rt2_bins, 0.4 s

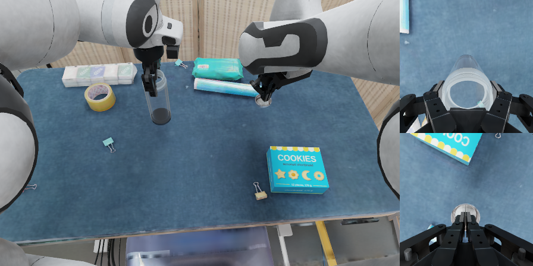R 532 -174 201, 1 0 -100, -43 91 -1, 2. L 527 150 241, -1 0 -100, -100 1 1, 65. Camera -1 4 800, 55 2 -84, 4 -100 0

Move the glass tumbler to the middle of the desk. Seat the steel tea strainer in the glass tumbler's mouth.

0 127 130 151 128 128 128 255 107 98 128 128 128 128 181
